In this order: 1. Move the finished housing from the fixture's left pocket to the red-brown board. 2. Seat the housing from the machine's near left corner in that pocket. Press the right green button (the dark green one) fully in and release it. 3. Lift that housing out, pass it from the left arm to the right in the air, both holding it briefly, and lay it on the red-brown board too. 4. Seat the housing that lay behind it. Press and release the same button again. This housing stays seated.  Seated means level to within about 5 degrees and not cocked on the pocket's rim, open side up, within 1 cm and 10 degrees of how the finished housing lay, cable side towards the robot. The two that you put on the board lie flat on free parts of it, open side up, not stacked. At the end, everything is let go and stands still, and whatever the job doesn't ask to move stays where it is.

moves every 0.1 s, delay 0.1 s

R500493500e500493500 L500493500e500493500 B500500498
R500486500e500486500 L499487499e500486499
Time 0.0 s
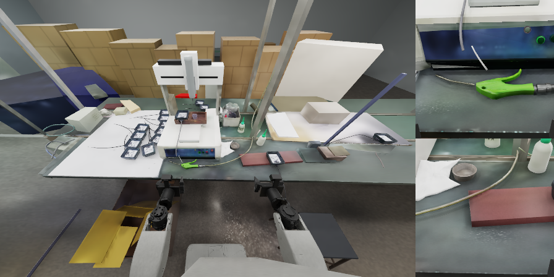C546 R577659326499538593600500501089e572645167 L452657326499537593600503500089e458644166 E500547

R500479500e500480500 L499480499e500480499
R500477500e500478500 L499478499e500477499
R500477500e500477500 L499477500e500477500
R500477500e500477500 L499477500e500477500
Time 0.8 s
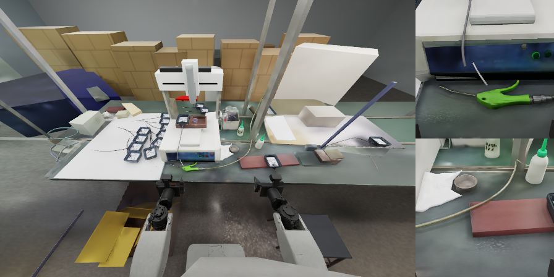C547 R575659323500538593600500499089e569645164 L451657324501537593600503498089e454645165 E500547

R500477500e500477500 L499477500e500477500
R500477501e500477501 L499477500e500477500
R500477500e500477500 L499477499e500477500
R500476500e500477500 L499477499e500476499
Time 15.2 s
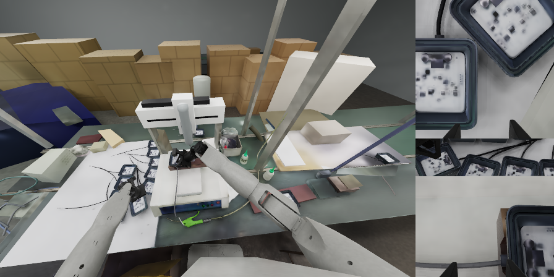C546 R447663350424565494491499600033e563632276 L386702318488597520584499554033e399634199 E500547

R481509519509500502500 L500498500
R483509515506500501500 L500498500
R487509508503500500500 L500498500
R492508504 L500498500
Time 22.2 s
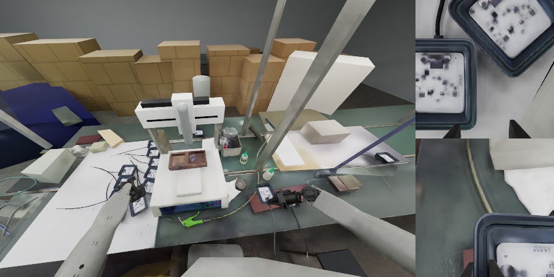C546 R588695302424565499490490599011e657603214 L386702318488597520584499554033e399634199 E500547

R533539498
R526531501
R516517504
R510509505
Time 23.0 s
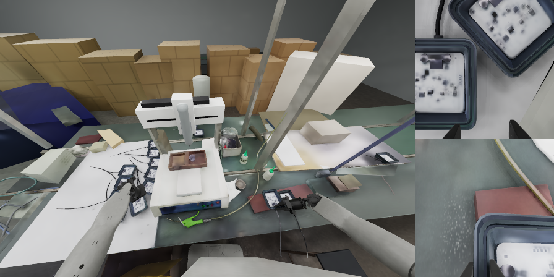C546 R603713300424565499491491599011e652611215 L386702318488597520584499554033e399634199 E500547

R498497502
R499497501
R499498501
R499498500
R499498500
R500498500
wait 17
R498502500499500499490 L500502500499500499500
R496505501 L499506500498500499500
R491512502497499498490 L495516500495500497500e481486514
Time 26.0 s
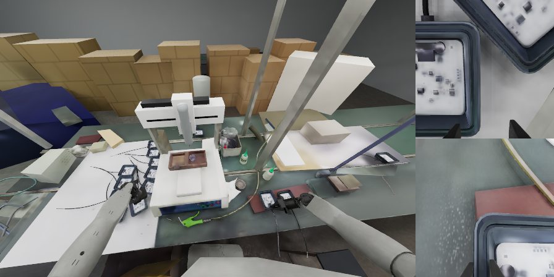C546 R598720301425566495489495599011e647616218 L384715315496600507584500554033e393630207 E500547

R502509501 L494521506495500496500e492492526
R503506501 L502517504498500497500e488489517
R501504501 L497513502
L488506505
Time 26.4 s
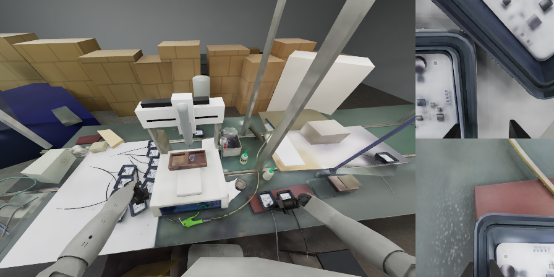C546 R599723301426567495490496599011e645618219 L385725315502600499585498553033e390628216 E500547

L496506505e489488511
L502505503e486485510
L496500502
L489494506
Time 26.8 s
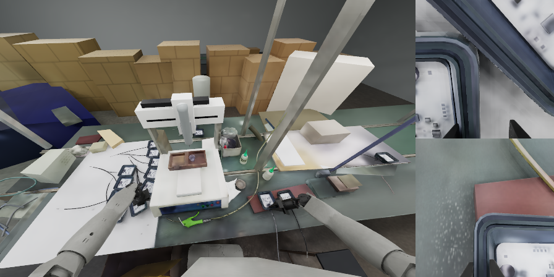C546 R599723301426567495490496599011e645619219 L385729315502600499585498553033e387625219 E500547

L495495505e495493505
L500498503e496494503
L500497502
L499497503
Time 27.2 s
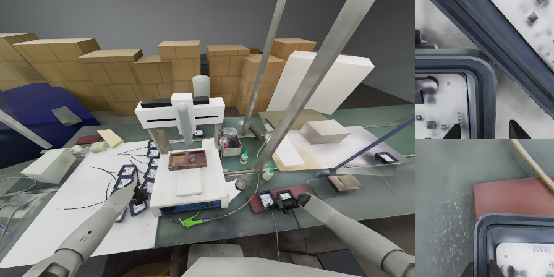C546 R599723301426567495490496599011e645619220 L383729316501600499585500553033e386624220 E500547

L499497503
L500497502
hold
hold
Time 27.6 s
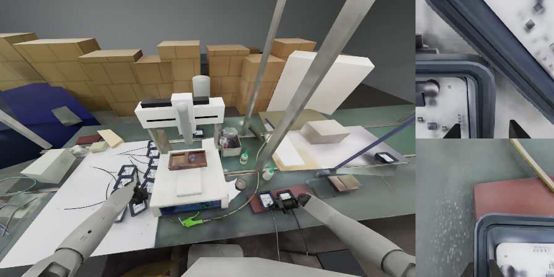C546 R599723301426567495489496599011e645619220 L382728317501600500584499554033e386624220 E500547

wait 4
R500498500500500500524 L500499500500500500467
R500498500500500500524 L500498500500500500467
R500498500499500500519 L500498501500500500482e488486506
R501498499 L501498500500501500490e485482508
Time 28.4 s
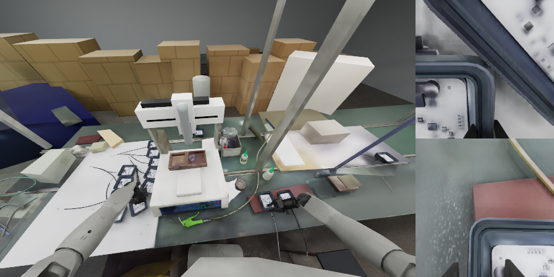C546 R599723301426567495489495599032e645619220 L382728317500600500584500554011e385623220 E500547

R500495499 L499496501500500500490
R500493498 L497495502500500501490
R500484498 L500489500e487484503
R502478498 L501481500e481476503
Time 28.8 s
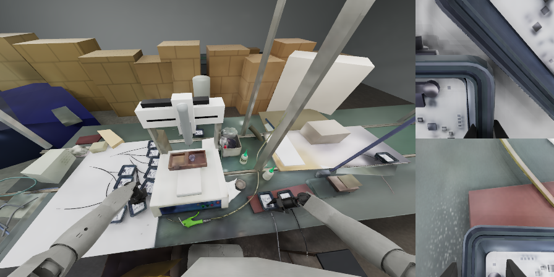C546 R597721303425566496490495599033e645618220 L382728316500600500584500554010e381618222 E500547

R504470497 L496465501
R504467496 L488455504
R491470492500502500500 L489451501503503502490
R480476488499505500500 L493454496503507501490e469452493
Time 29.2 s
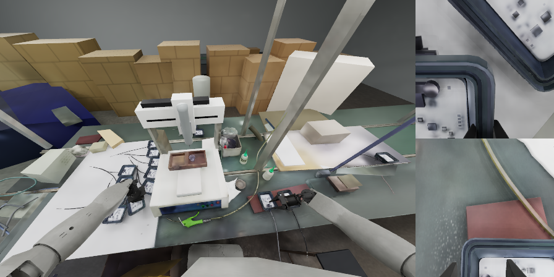C546 R597709304425567497491494599033e651611217 L382715317501600501584499554010e373609221 E500547

R457487479498509502500 L494454489506515502490e464438491
R441496472498511504500 L491449489510522502490e463427489
R430499468498512505500 L489439492514529503490e462412489
R430499467497512505500 L488435488516534504490e463395493
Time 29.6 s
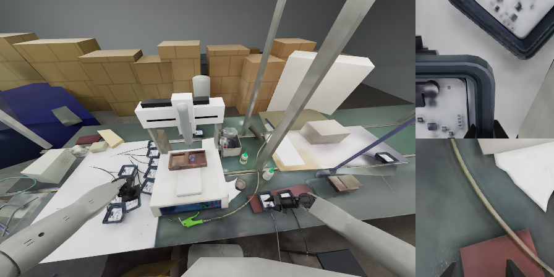C546 R582703301425565510506493600033e653608210 L382702315502600509592495540010e363592218 E500547

R431497472498512505500e482519469 L490431485517539504490e467379500
R432497473498512505500e477522468 L493434483516539504490e473379505
R455499479498507504500 L496437483515538503490e480384507
R455498480498507504500 L497433487516540502490e486383511
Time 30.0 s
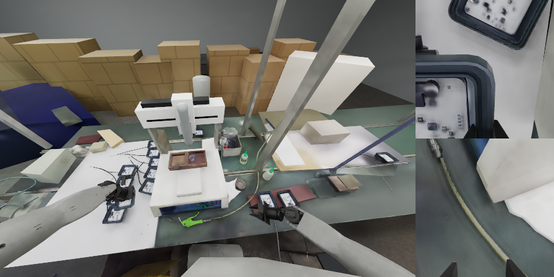C546 R556702292423560522524495597033e647615201 L379690313503598521598494517010e355572217 E500547

R476500489499506500500 L498443486512536502490e491398512
R462496489500508502500 L502443484512539502490e496398516
R470497488499505502500 L504454484509534502490e500416514
R456499488499507504500 L507454487508538502490e503422515
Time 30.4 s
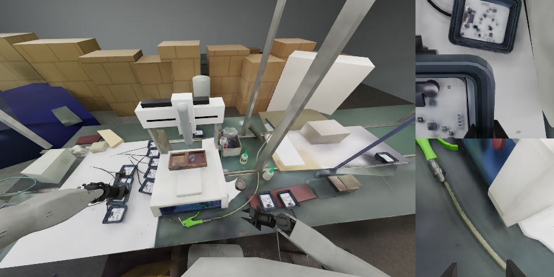C546 R545702289425559530533495594033e642620195 L378677312508594532599495490010e353550219 E500547

R444502486498509503500 L508454490508541502490e506428516
R437504491499510503500 L510458495507542503490e507443515
R449499491499505505500 L505472497504528503490e506463510
R456502497499506504500 L504481500502521502490
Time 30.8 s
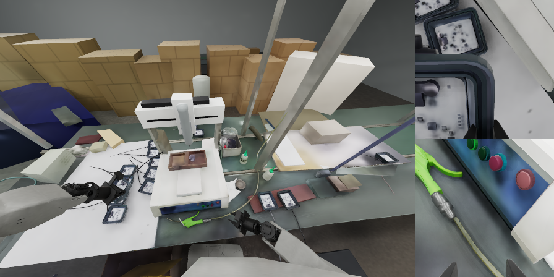C546 R524703286426556538544497590033e630629190 L381664309522592533584499446010e354531223 E500547

R476503502499505501500e474513491 L504492501501512500490
R465507503499505501500e464518493 L509493501499519501490
R469504500499503501500 L506495502499513501490
R460505503499505502500 L509492506501518501490
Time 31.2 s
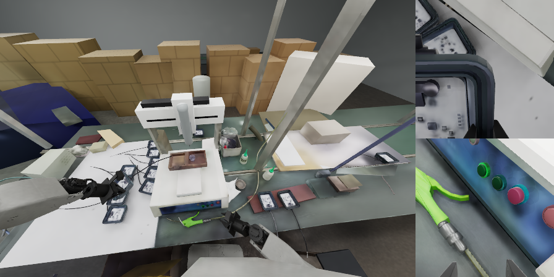C546 R512705287428555543550498586033e618636187 L385660309529592527568500427010e355527225 E500547

R472504501499503502500 L505495503500512501490
R472506504499504501500 L509494505500518502490
R467505505500504501500 L513494505499525502490
R472504505500503501500 L518493509499531502490
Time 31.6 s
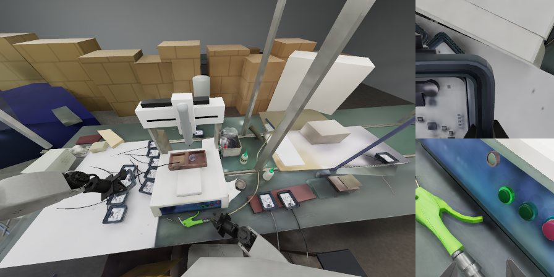C546 R501708288430554547555499584033e608641186 L388657311533593519548501412010e355528227 E500547

R476501501 L518496508499530502490
R489500499 L517501505499525502490
L511505500499516501490
R503501500 L509505501499513501490e499516504
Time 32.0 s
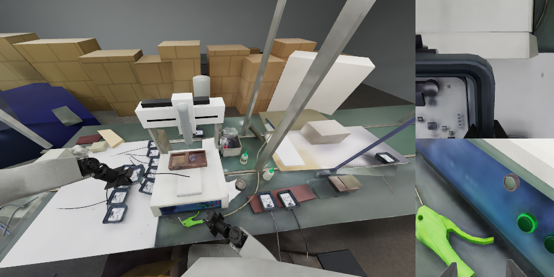C546 R492708288429552547556501583033e601644187 L395654316533594506509503400010e355533232 E500547

R502501500 L509503503499514502490e500511508
L516500515501521502490
L520503516500528504490
L525503528502535507490e528469575
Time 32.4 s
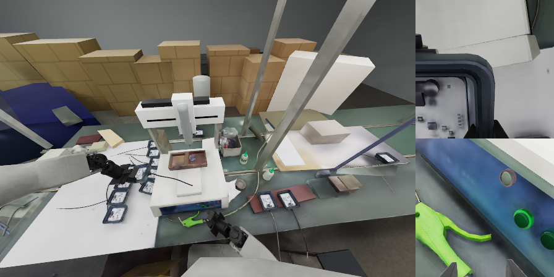C546 R493709288430553548556500583033e601644187 L399654319533594500490504401010e356536237 E500547

L532503539504541508490e539463591
L540504550505546509490e550462601
L546504558506550509490e560466606
L552506563507553510490e569470608
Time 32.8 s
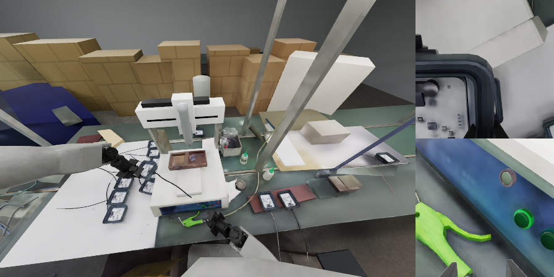C546 R493709288430553548556500583033e601644187 L403654327525597495462505408010e362528254 E500547

L557508567507557510490e587465615
L562508573508560511490e624450630
L566508578508564511490e628462620
L572508585509569512490e630473612
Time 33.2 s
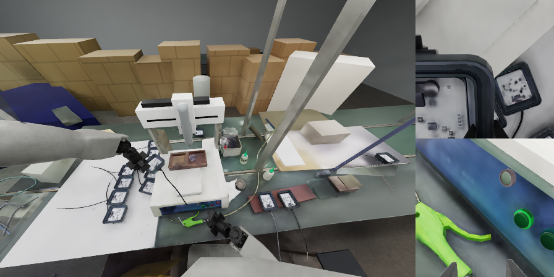C546 R493709288430553547556500583033e601645187 L408655338517598495437507423010e373522271 E500547

L577508592510574514490e632485603
R500504499 L578511588509572513490e632493595
R500505496 L577513581507569513490e632497586
R500503497 L569513568505559511490e619500573
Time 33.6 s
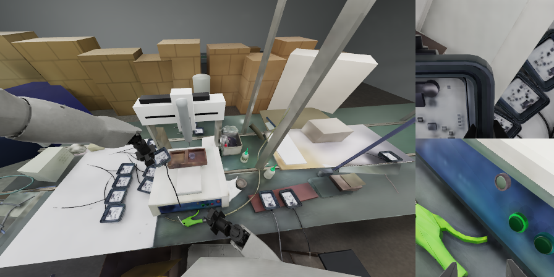C547 R494704287430553548556500583033e604646185 L415655349509600499416507446010e389516284 E500547

L561512556503550510490e606501561
R500497501 L553505544501541508490e589497549
R500495500 L543500534500532506490e572495537
R500495499 L533497524500523505490e553494526
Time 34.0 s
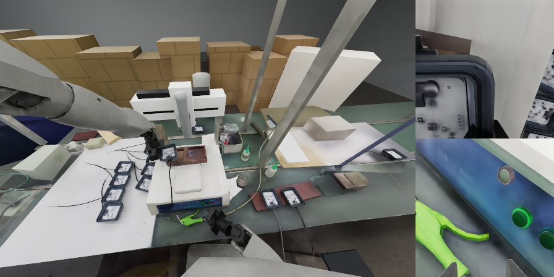C547 R496697285430553548556500583033e606644182 L426651358503600500403503475010e408511294 E500547

R500495500 L522498516500514503490e535497516
R500497500 L510500507500505502490
Re497501496 L501502501
L494503499
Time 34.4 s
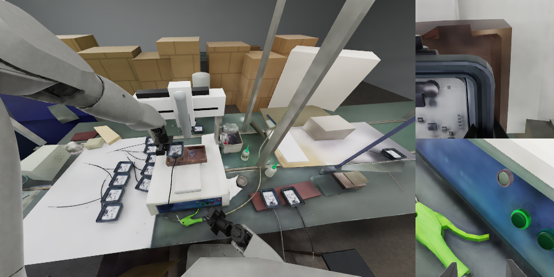C547 R496695285430553548556500583033e607643182 L435649363499600500400499492010e421508300 E500547

L497503499
L499503500
L500502500
L500502500
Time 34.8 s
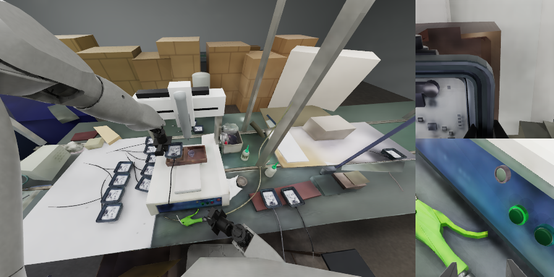C547 R497695285430553548557500582033e607643181 L433650363498600500400498492010e420508300 E500547

hold
hold
hold
hold
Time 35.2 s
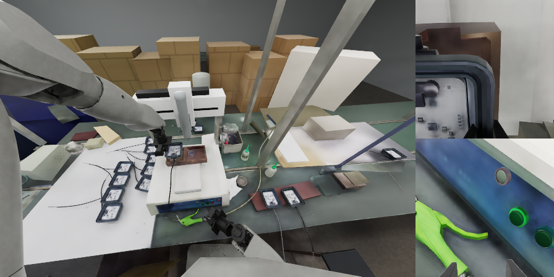C547 R496695285430553548557500582033e606643181 L433650363498600500400498492010e420508300 E500547

hold
hold
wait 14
R500501500500501500467 L499506501
R500502500500501500467 L499509501500499499490
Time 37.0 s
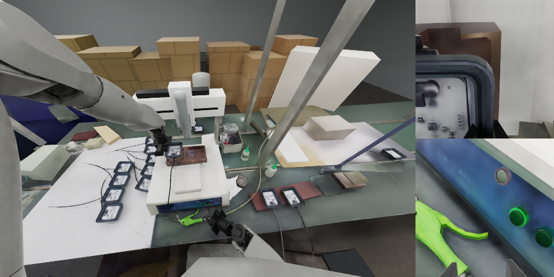C547 R496695285430553548557500582026e606644181 L433650362500600500400500491010e421508300 E500547

R500502501500500500482 L497513503e523507507
R500503502 L505515505e515514505
R502504504500501500500 L501517502
R502505506500502500500 L501517502
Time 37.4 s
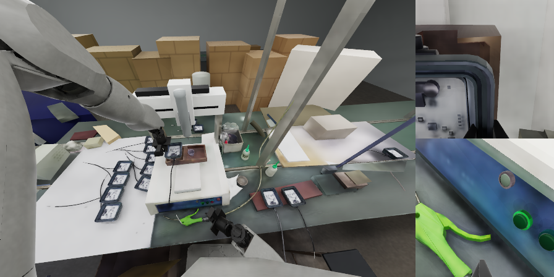C547 R498690287430553547556500583000e610641183 L435649365500600500401500489010e429505303 E500547

R502506508501503500500 L500517501
R502506507500504500500 L499517501
R502506508500504500500 L499514501
R501505509500505500500 L500513501
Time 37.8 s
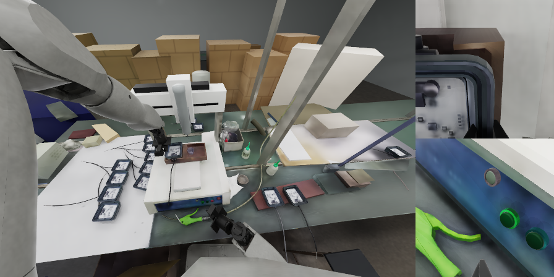C547 R498689289432554550559499581000e607645182 L433652364500600500401500490010e428508303 E500547

R502506511500506500500 L500509501
R502505511500506500500 L499507501
R502505510500506500500 L499504501
R502505510500506500500 L501502501e507501502
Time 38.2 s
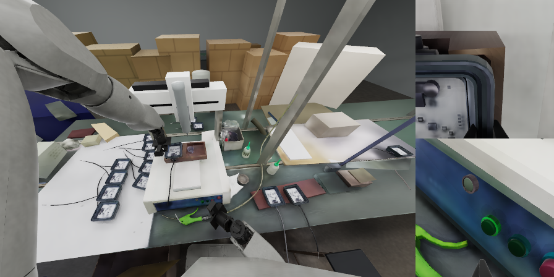C547 R498686292436553556565499576000e603645180 L433651363500600500400500490010e428507302 E500547

R502506508499505501500 L501502502e508501502
R501505507499504501500 L501502502
R502505505 L499502501
R501504503 L499502499
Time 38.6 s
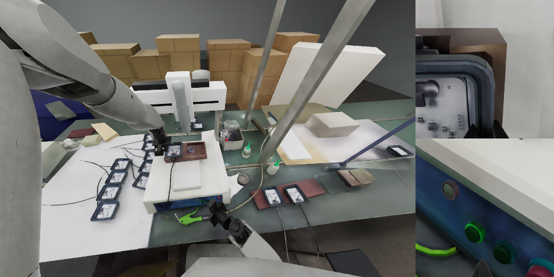C547 R498687295439553559570499572000e599645179 L433651364500600500400500490010e429506303 E500547

R502503502 L499502499
R502503502
R501502502
R501502501
R501503501
R501502501
R501502501
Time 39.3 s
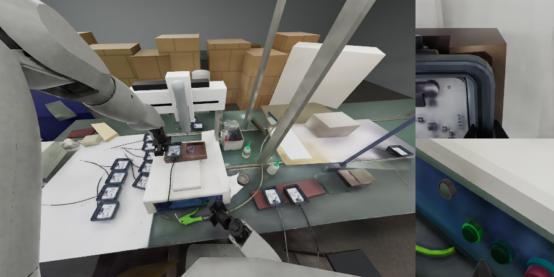C547 R498687296440553560570500571000e599646179 L433651364500600500400500490010e429506303 E500547

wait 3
L500501500500499500523
L500501500500499500523
L501501500500500500519
hold
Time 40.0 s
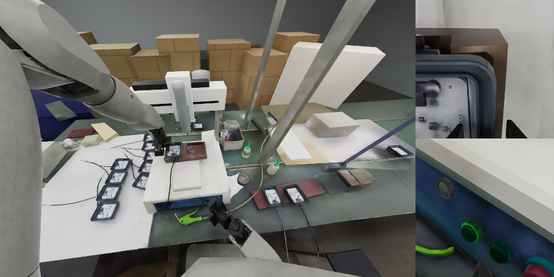C547 R498687296440553560570500571000e599646179 L433651364500600500401500490030e429506303 E500547

L500500500
R500502501
R500502501 L500492501
R500503502 L500484501
R500504503 L499476505499500499500
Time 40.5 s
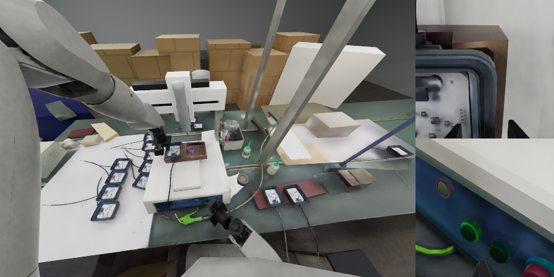C547 R499687296440553560570500571000e599646179 L433649364500600501401500490031e429505302 E500547

R500503505 L497473508498500498500
R499502507 L496477512498501497500
R499502507 L495481515498501496500
R499502506 L495488512498500497500
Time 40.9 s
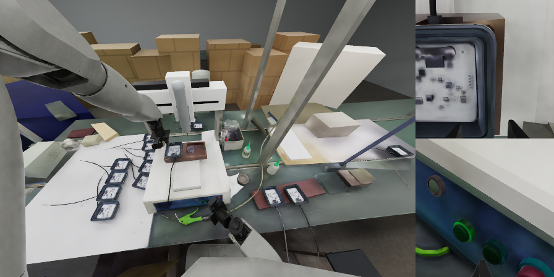C547 R499689297440554560571500571000e598646180 L433639367503600497400502491031e429501300 E500547

R499502505 L496494507
R499502505 L498499502
R498501505
R498501504 L500503499
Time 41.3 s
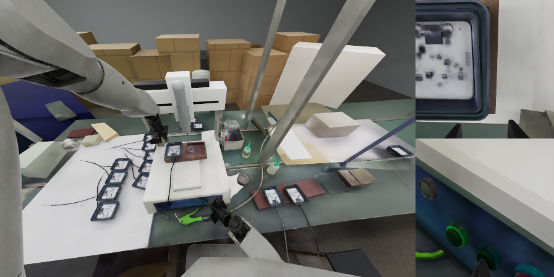C547 R499689299440554560571500571000e598646181 L432636370504600497400504491031e428501300 E500547

R498501504 L500503499e506501502
R499501504 L500503498e507501502
R499501504 L498502498
R499501504 L502501500
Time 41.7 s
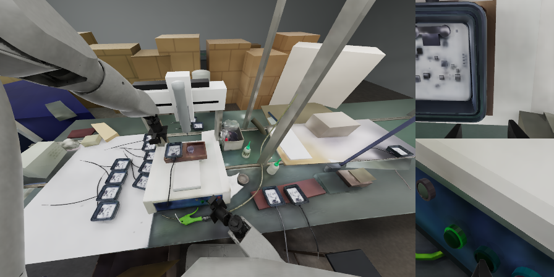C547 R499689299440554559570500571000e598647182 L431636370505600496401504490031e429501300 E500547

R498500503 L502502500
R498501504 L500502500
R498501503
R498501503
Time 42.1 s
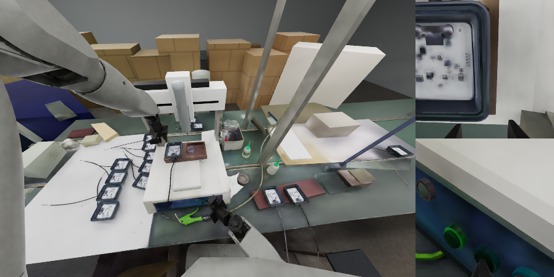C547 R499689299440554559570500571000e598647182 L432636370505600496401504491031e429501300 E500547

R498501503
R498501503
R498500503
R498501503
R498501503
R498501503
R498501503
R498500503
R499499500501499500500
R500498497501497500500 L500502500
R502496489501492500500
R504493482501489499500
R511481483501491498500
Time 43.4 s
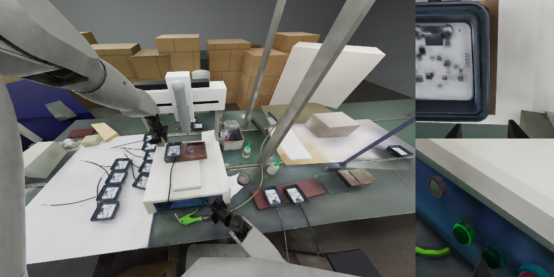C547 R499688297436553556566500575000e601646182 L431636370505600496401504491031e429501300 E500547

R513470485500494498500
R516454490499498499500
R520446493499500499500 Le507501502
R518443500499502499500 L500505500499500499500e508504504
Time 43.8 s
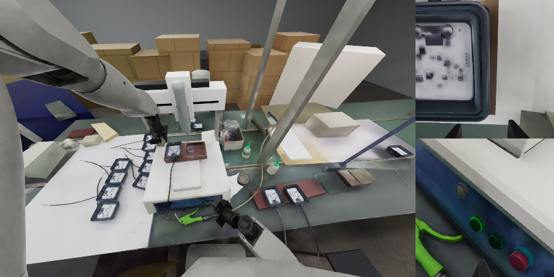C547 R504674292434555551561499579000e610642182 L431636370505600496401505491031e430501300 E500547

R514444503498503498500 L501508500498501500500
R507448514498506499500 L503520499495500499500
R500447523498507500500 L503531497492499499500
R497451535498509500500 L503534497493499499500
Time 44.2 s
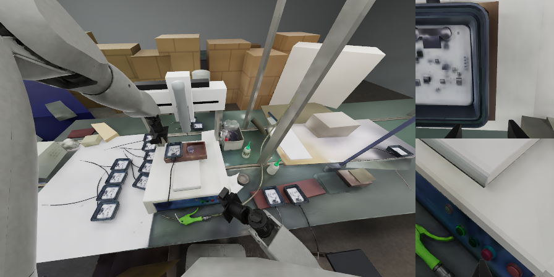C547 R511654295440561552566500575000e612643185 L432639370505600492400504491031e431504302 E500547

R492467528501505503500 L501524497496499498500
R497469535498506498500e570494642 L492522497
R500459547496510496500e555485656 L495520500
R496443559495513496500e534481669 L499519500
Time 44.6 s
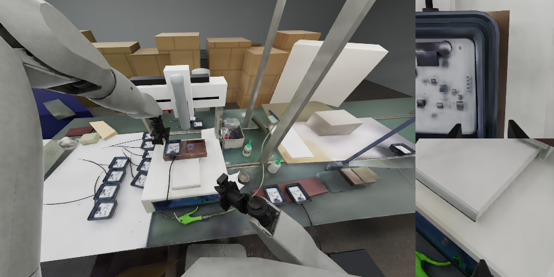C547 R509642302439557555569504572000e617647203 L433643367506599487401505488031e431509301 E500547

R494435561494514496500e524471671 L499514500
R494430563493514495500e513465667 L500510500
R496433558493513494500e511458655 L499506499
R499438553493512493500e506460637 L499504500
